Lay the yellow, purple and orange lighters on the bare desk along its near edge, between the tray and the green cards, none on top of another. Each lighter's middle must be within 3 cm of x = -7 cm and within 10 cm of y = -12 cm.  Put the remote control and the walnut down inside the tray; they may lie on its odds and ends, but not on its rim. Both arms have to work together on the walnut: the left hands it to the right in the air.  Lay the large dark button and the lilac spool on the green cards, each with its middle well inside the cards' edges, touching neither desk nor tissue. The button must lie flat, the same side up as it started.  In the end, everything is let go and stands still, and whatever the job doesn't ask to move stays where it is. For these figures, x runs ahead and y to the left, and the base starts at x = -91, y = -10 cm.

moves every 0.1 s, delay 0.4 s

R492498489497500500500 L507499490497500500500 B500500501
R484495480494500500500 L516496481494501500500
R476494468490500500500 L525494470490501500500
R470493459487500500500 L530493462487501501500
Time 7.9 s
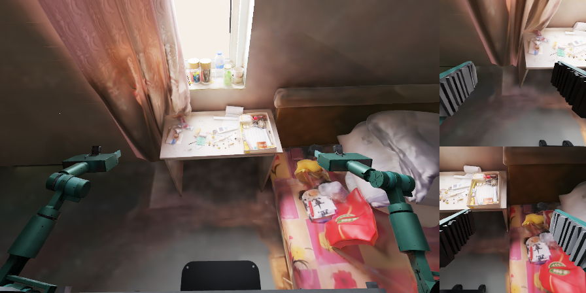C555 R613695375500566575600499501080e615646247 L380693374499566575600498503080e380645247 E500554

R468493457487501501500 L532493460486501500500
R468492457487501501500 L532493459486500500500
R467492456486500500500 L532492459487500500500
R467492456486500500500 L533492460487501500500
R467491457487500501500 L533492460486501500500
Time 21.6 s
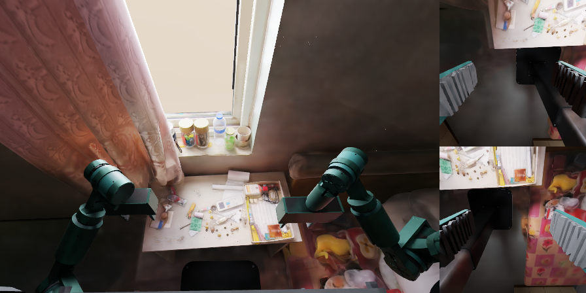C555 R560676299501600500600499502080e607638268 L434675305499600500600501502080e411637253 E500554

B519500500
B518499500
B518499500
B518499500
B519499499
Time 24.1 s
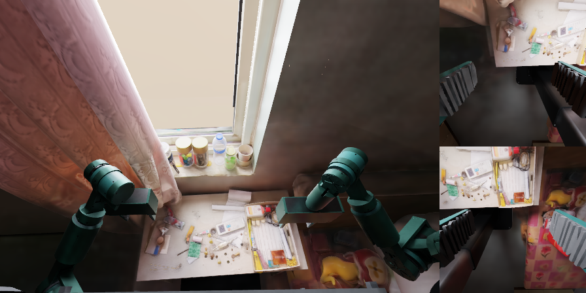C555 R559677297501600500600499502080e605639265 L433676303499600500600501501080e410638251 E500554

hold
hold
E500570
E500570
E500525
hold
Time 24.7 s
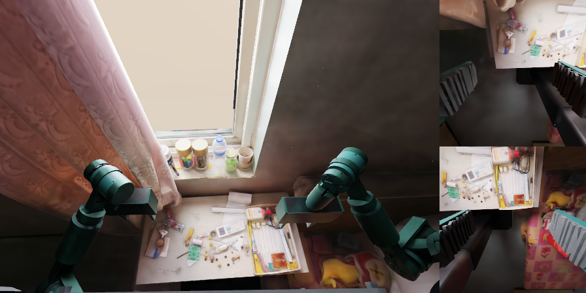C555 R557675300501600500600499502080e604637268 L431674305499600500600501502080e409636253 E500558

hold
R500507500e500507499 L500508500e500507500
R500514500e500514499 L500515500e500514500
R500518500e501518500 L500517500e500518500
R500518500e501518500 L500517500e500518501
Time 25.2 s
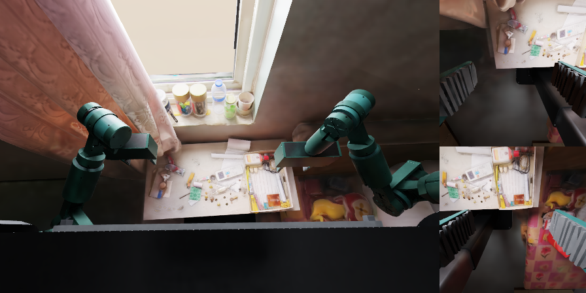C569 R561673298501600500600499503080e608636267 L435672303500600500600500503080e412635250 E500568

R500518500e500518500 L499518500e500518500
R500518500e500518500 L499518500e500518500
R500517500e500517500 L500518500e500517500
R500517500e500517500 L500517500e500517500
R500518500e500517500 L500517500e500517500
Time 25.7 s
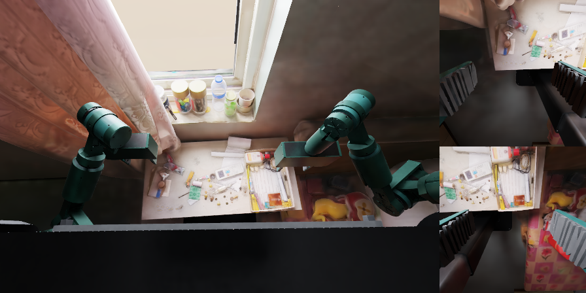C569 R564671300501600500600499502080e611633268 L438671307500600500600500502080e415633254 E500568

R500518500e500518500 L500518500e500518500
R500517500e500518500 L500518500e500518500
R500517500e500518500 L500518500e500518500
R500518500e501517500 L500517500e500517500
R500518500e501517500 L500517500e500517500
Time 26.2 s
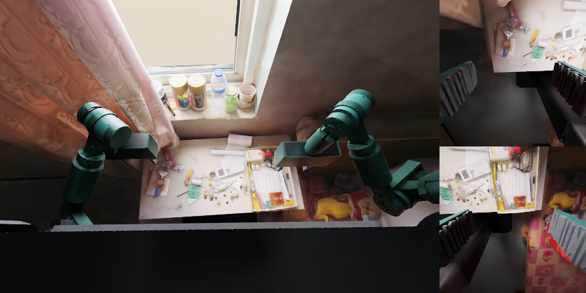C568 R562671301501600501600499503080e609633270 L436671306500600500600500502080e414633254 E500568

R500517500e500518500 L500517500e500518500
R500518500e500518500 L500518500e500518500
R499518500e500518499 L500518500e500518500
R499517500e500518500 L500518500e500518500
R500517500e500518500 L500518500e500518500
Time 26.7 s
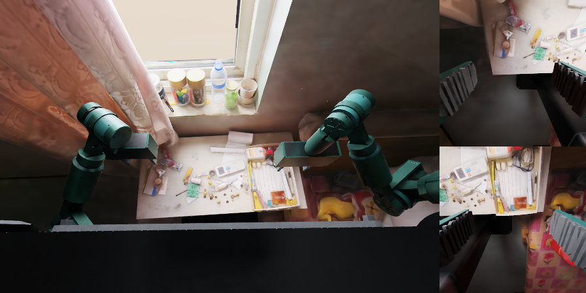C569 R560676298501600501600499503080e607638266 L434676303500600500600500502080e411638251 E500568

R500518500e501518499 L500517500e500518500
R500518500e501517500 L500517500e500517500
R500518500e501518500 L500518500e500518500
R500517500e500518500 L500518500e500518500
R500517500e500518499 L499518500e500518500
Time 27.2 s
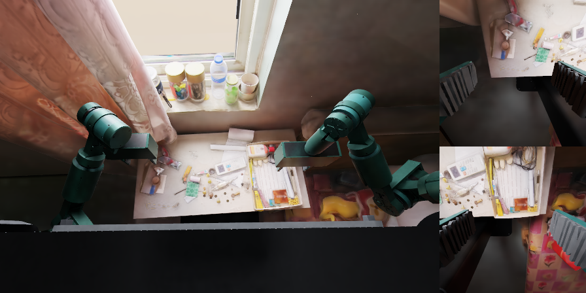C568 R559674299501600501600499502080e606636268 L433673304500600500600500502080e410636252 E500568

R500518500e500518499 L499517500e500517500
R500518500e501518500 L500517500e500517500
R500518500e501518500 L500518500e500518500
R500517500e500518500 L500518500e500518500
R500517500e500518500 L500517500e500517500
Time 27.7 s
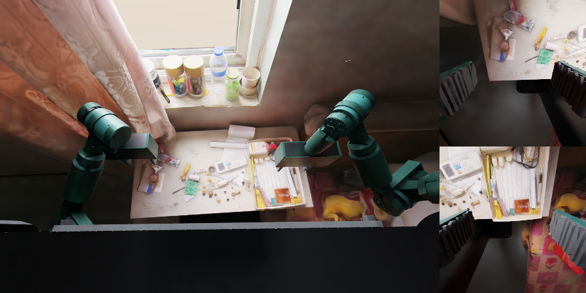C569 R563674300501600501600499502080e611636269 L438674307500600500600500501080e415636255 E500568

R500518500e500517500 L500517500e500517500
R500518500e500518500 L500518500e500518500
R500517500e500518500 L500518500e500518500
R500517500e500517500 L500518500e500517500
R500518500e500517500 L500517500e500517500
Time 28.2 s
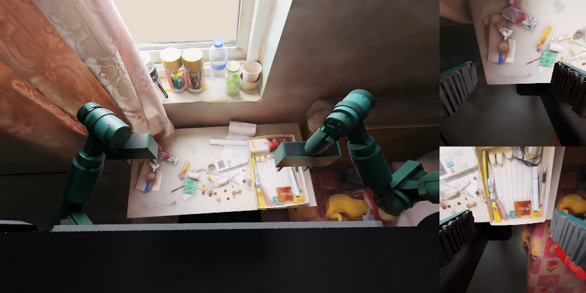C568 R560675301501600501600499502080e607637269 L434675307500600500600500502080e411637254 E500568

R500518500e500518500 L500517500e500518500
R500512500e500512500 L500512499e500512500
R500506500e500505500 L500506500e500505500
R500502500e500503500 L500503500e500503500
R500502500e499504501 L500502500e501504500
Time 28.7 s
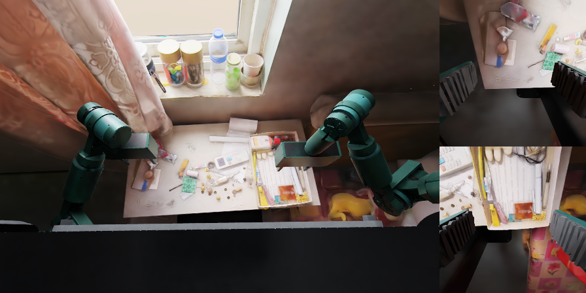C568 R556675296501600501600499503080e604635265 L431674302500600500600500503080e408635249 E500568

R500503500e499505501 L500503500e501505501
R500503500e499506502 L500503500e501506501
R499504501e500504501 L500504499e500504500
R500503500e500503500 L500503500e500503500
R500502500e500504501 L500502500e501504501
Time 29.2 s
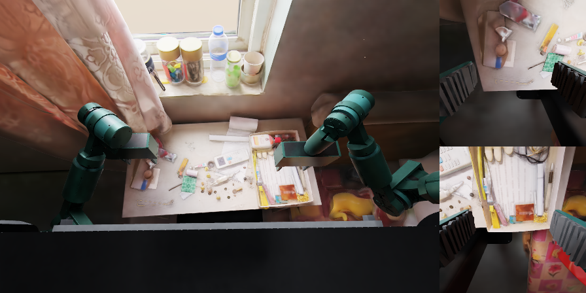C569 R561672299501600501600499503080e608633267 L435671304500600500600500502080e412633252 E500568

R500503500e499505501 L500502500e501505501
R500503500e499506501 L500503500e501506501
R500503500e500505501 L500504499e500505500
R500503500e500504501 L500503500e500504500
R500503500e499504501 L500502500e501504501
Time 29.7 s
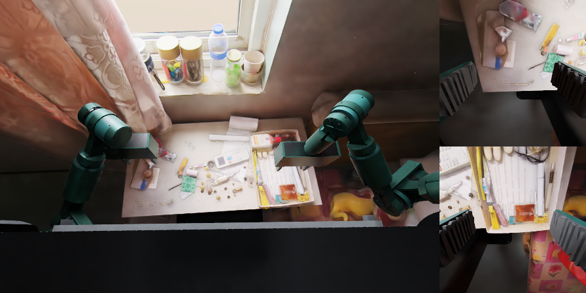C569 R561672299501600501600499503080e608633267 L435671304499600500600501502080e412633252 E500568

R500502500e499505501 L500502500e501505501
Re499505502 L500502500e501505501
Re500503501 Le501503500
Re500501500 Le500501500
Re500501500 Le500501500
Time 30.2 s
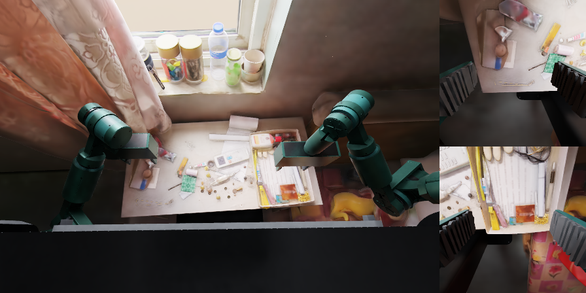C568 R559673299501600500600499502080e607634268 L434673306499600500600501502080e411634253 E500568

Re500501500 Le500501500
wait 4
R493513495500495500472
R486525490500489500472
R480536486500484500482
R476544483500481500493
R479540484500483500500
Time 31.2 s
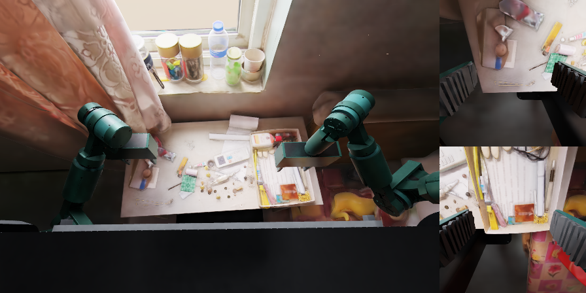C568 R558674300501600501600499505071e607634267 L434672306499600500600501502080e411633254 E500568

R483534487500486500500
R491528493500493500500e502500499
R497522498
R499512500
R500503500
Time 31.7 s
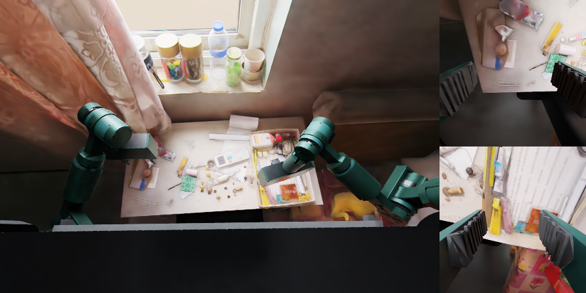C568 R547695292500600501593499536054e608634263 L434672306499600500600501502080e411633254 E500568

hold
hold
R501503498499499500460
R502506496499499500460
R502507495500500500462
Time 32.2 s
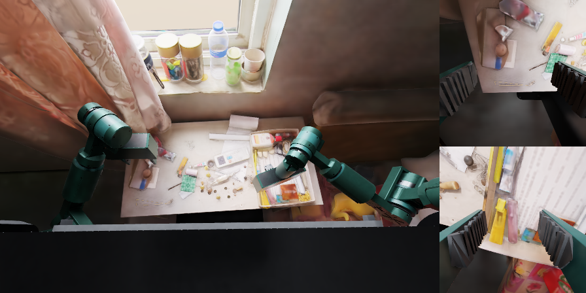C568 R546700291500600501593499536054e608634262 L434672306499600500600501502080e411633254 E500568

R501508496500500500474
R501515497500499500485
R501521499
R500517500
R500511500
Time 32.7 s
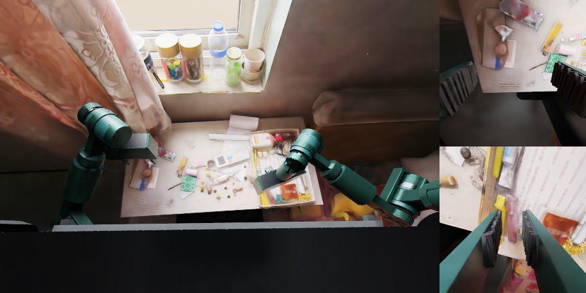C568 R547702289500600500593500537010e609635261 L434672306499600500600501502080e411633254 E500568

R500505500
hold
hold
hold
hold
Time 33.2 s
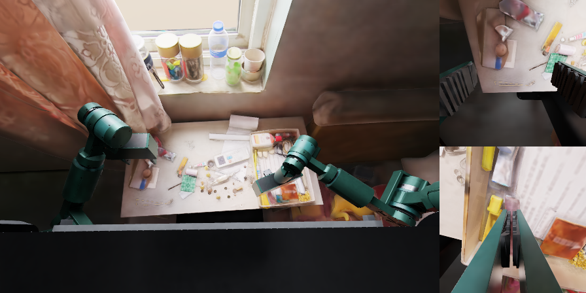C568 R547709289500600501593500538003e610635260 L434672306499600500600501502080e411633254 E500568

R500502500500501500500
R500503500
R500504500
R500504500
R500503500
R503501502
R506499503
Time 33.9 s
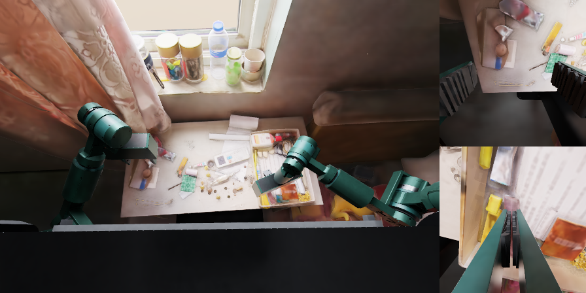C568 R547710289500600501593500538003e610635259 L434672306499600500600501502080e411633254 E500568

R508499503500508500500
R509501503500514500500
R506503501500509500500
R505503501500508500500
R506502502500511500500
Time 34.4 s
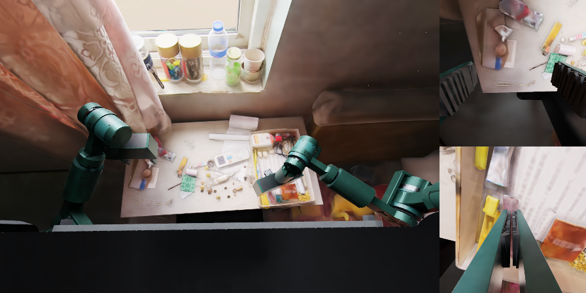C568 R549710290500600501595500533003e611635259 L434672306499600500600501502080e411633254 E500568

R506502502500510500500
R504495501500505500500
R502489501
R501488500500495499525
R500489500500489500525
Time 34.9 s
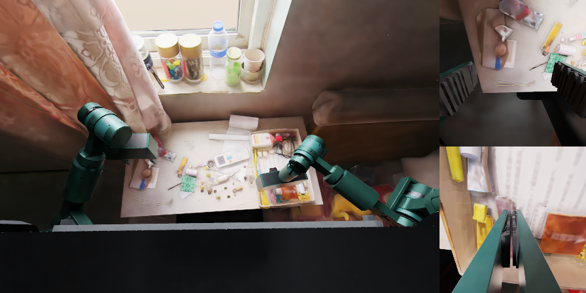C568 R551711291498600501599502515003e612635256 L434672306499600500600501502080e411633254 E500568

R500494501500493500515
hold
hold
hold
hold
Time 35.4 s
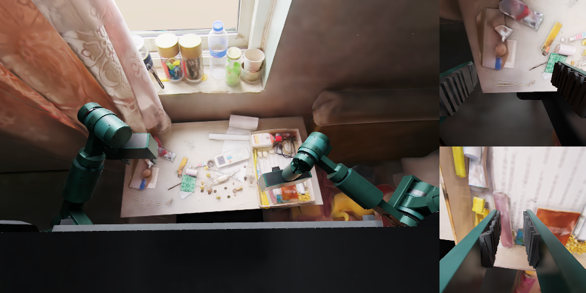C568 R553706290500600500597500523028e613635257 L434672306499600500600501502080e411633254 E500568

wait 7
R497501502500498500500
R495503503500496500500
R495504504500495500500
R494503504500495500500
R494504503501496500500
R495505502501496500500
R498506501
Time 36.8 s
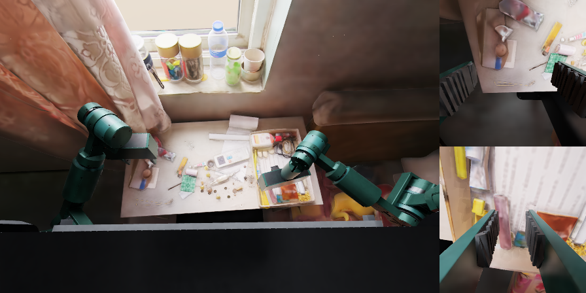C568 R552707292501600500596499527028e612635259 L434672306499600500600501502080e411633254 E500568

R500507501
R500507500
R500507500
R500504500
hold
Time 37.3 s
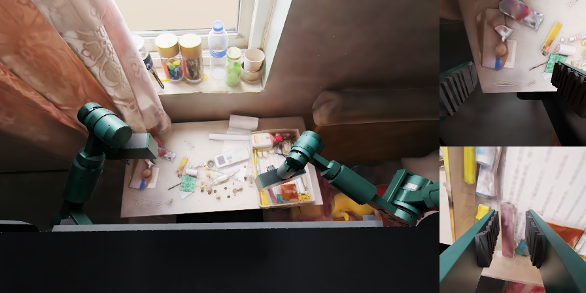C568 R550710293501600501595499532028e611635260 L434672306499600500600501502080e411633254 E500568

hold
R500501500500500500495
R500501500500500500496
hold
hold
hold
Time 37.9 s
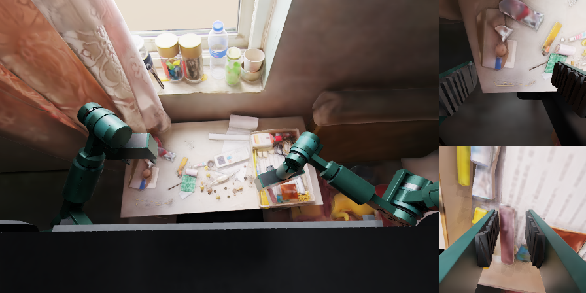C568 R550711293500600501595499532025e611635260 L434672306499600500600501502080e411633254 E500568

hold
R500502500
R500503500
R500504500
R500504500
R500502500499500500488
R500501500499500500488
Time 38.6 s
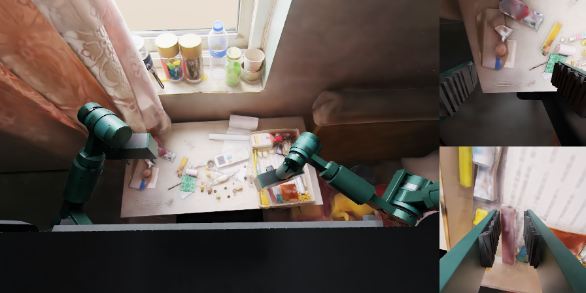C568 R549712293500600501595499532024e611635260 L434672306499600500600501502080e411633254 E500568

R500501500500500500495
hold
hold
R500501500500500500506
R500498501
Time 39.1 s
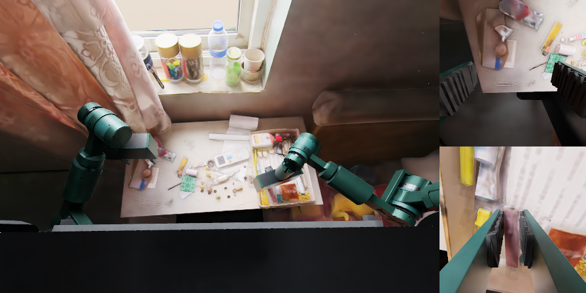C568 R549712293500600500595500533017e610635260 L434672306499600500600501502080e411633254 E500568

R500495501
R499495502
R499495502
R499495502
R499495502
R499497502
hold
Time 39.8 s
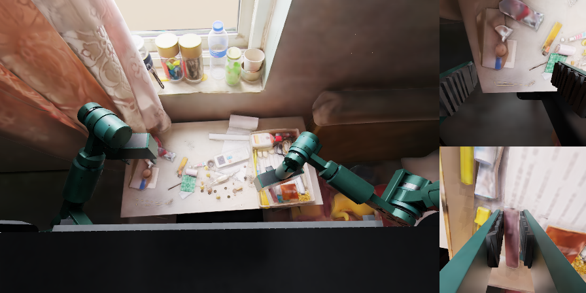C568 R549710293500600500594499533017e610635261 L434672306499600500600501502080e411633254 E500568

hold
hold
hold
R499487500
R499473500
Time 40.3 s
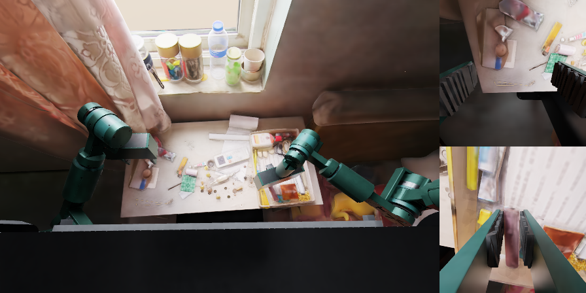C568 R549708294501600500595499533017e609634263 L434672306499600500600501502080e411633254 E500568

R488473495500491500500
R476477490500483500500
R464488486500476500500
R458498483500470500500
R455499483500469501500
R455499483501470501500
R456499483501470500500
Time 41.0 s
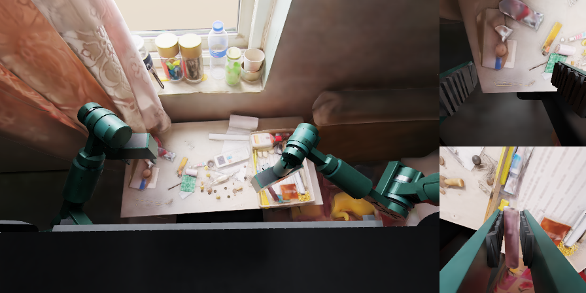C568 R538698289501600500581499559017e601633267 L434672306499600500600501502080e411633254 E500568

R456499483500469500500
R454499483500469501500
R455499483500470501500
R461504485500473500500
R467509487500476500500
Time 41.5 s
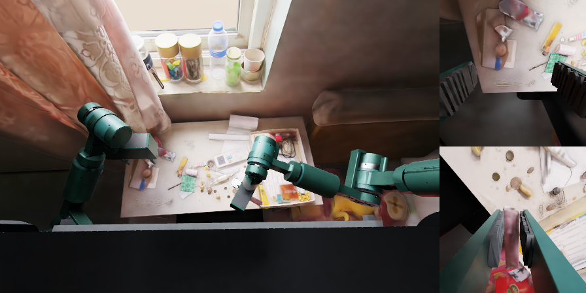C568 R517698280500600501539499592017e585629272 L434672306499600500600501502080e411633253 E500568

R480520492500488500500
R492529497
R499528499
R499523499
R499515500
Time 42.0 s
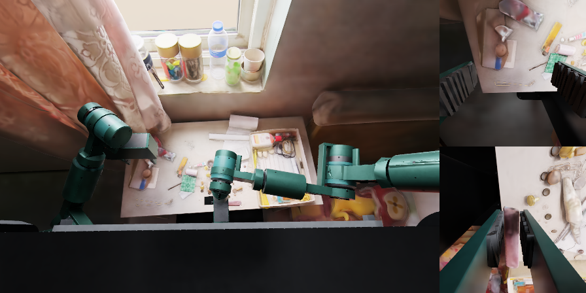C568 R497702273499600500495500600017e569622273 L434672306499600500600501502080e411633253 E500568

R501510500
R500505500500500501514
R499502500500500501509
hold
hold
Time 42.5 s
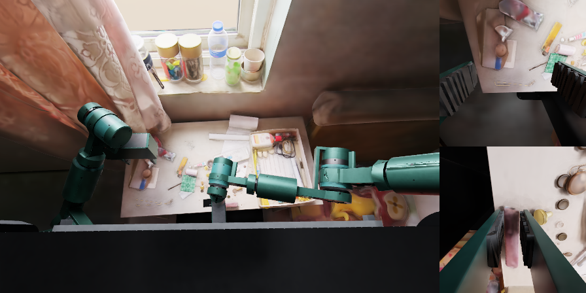C568 R498713273500600501496499600017e566622272 L434672306499600500600501502080e411633253 E500568

hold
hold
hold
hold
hold
